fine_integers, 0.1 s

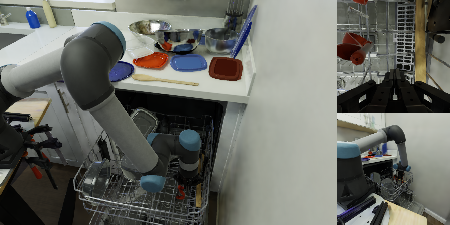R 672 -36 -326, 1 -5 -100, 97 -25 3, 1. Camera 564 -537 521, 4 76 -65, 100 -6 -1
67230,-3630,-32618,24445,18941,-325,120

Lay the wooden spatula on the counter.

68149,-3743,-33320,24116,19151,-47,32
